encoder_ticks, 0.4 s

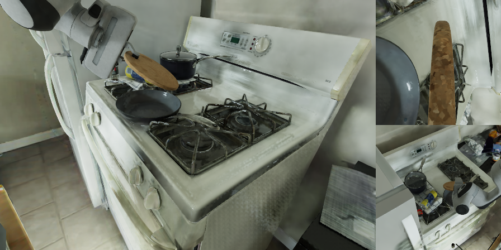R joints 37 9 0 -141 -87 125 98, 458 200 180, 69 -50 -52, 43 -28 86, 11. Camera 222 -355 323, 54 66 -53, 79 -61 6
2475,2154,2050,446,1061,3465,3162,11

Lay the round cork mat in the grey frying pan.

2493,2226,2062,435,1016,3443,3283,0
